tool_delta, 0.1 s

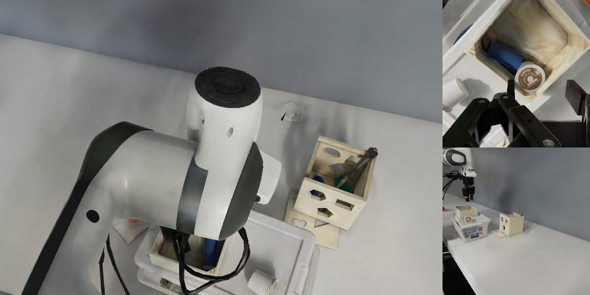R -24 622 280, -8 100 4, -41 -7 91, 60. Camera 869, -1 83 56, 100 1 0

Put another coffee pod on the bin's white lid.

R501495526498502497499
